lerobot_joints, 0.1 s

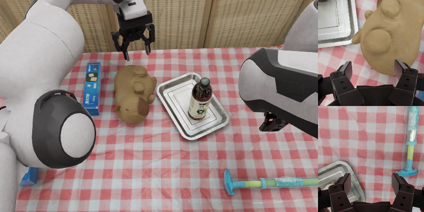R joints -13 -5 12 -138 1 133 38, 480 -262 209, 0 -1 -100, -100 -9 0, 60. L joints -1 69 -28 -30 16 84 96, 728 90 154, -24 -12 -96, -42 91 -1, 62. Camera 152 -11 775, 52 2 -85, 5 -100 0
{"right_j1.pos": -13.2, "right_j2.pos": -5.0, "right_j3.pos": 11.6, "right_j4.pos": -137.9, "right_j5.pos": 1.1, "right_j6.pos": 132.7, "right_j7.pos": 37.5, "right_grip.pos": 70, "left_j1.pos": -0.8, "left_j2.pos": 69.2, "left_j3.pos": -27.8, "left_j4.pos": -30.2, "left_j5.pos": 15.9, "left_j6.pos": 84.4, "left_j7.pos": 96.0, "left_grip.pos": 73}

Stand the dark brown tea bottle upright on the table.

{"right_j1.pos": -11.0, "right_j2.pos": -1.0, "right_j3.pos": 14.7, "right_j4.pos": -128.2, "right_j5.pos": 0.2, "right_j6.pos": 127.0, "right_j7.pos": 43.5, "right_grip.pos": 70, "left_j1.pos": 8.1, "left_j2.pos": 60.8, "left_j3.pos": -28.5, "left_j4.pos": -48.9, "left_j5.pos": 14.7, "left_j6.pos": 95.4, "left_j7.pos": 87.5, "left_grip.pos": 73}
